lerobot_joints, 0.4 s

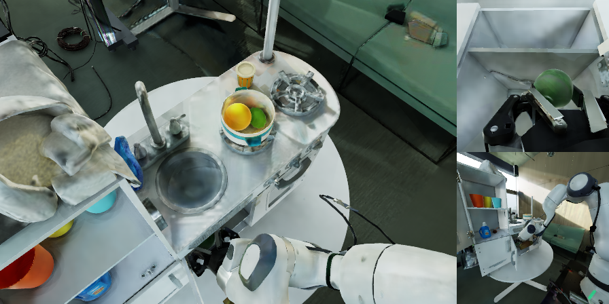R joints -6 23 21 -121 -123 158 126, 654 174 247, 77 -3 -63, 2 100 -3, 62. Camera 442 263 1177, 35 -29 -89, -64 -77 0
{"j1.pos": -5.7, "j2.pos": 22.7, "j3.pos": 20.7, "j4.pos": -120.5, "j5.pos": -123.4, "j6.pos": 158.0, "j7.pos": 126.5, "grip.pos": 70}

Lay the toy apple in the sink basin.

{"j1.pos": -2.7, "j2.pos": 2.0, "j3.pos": 20.8, "j4.pos": -137.1, "j5.pos": -91.4, "j6.pos": 153.8, "j7.pos": 104.4, "grip.pos": 25}
